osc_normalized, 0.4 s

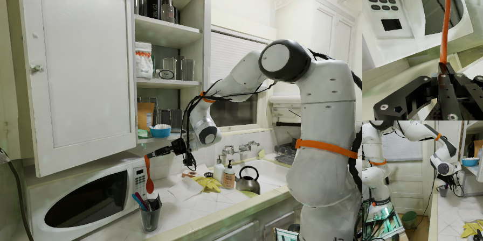R 622 -107 299, 80 53 -27, -44 83 34, 4. Camera 179 560 541, 39 -91 -10, -92 -39 0

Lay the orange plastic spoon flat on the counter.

[-0.109, -0.239, -0.054, 0.052, 0.206, -0.152, 1.00]
